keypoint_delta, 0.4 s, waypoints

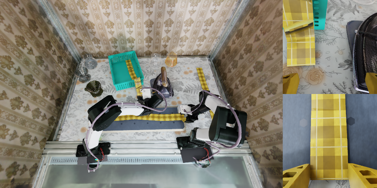R 255 828 303, -50 87 -1, -1 1 100, 44. L 20 807 456, -3 53 85, 98 -17 14, 76. Camera 852, -2 87 50, 100 3 0

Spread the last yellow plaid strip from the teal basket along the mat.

R500500500501502543502501456 L480529510473513500480491493
